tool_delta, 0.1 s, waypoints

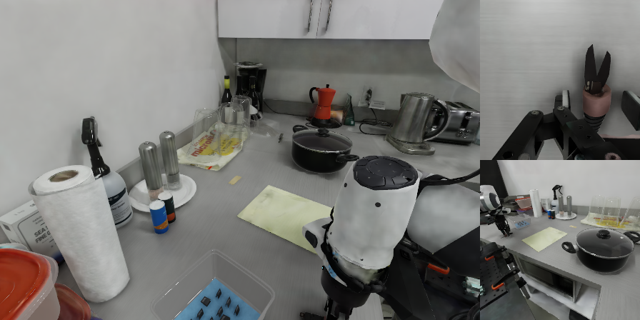R 176 481 244, 0 100 0, -34 0 -94, 56. Camera 495, 1 47 88, 100 -1 0

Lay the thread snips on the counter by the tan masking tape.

R500500500500500500460
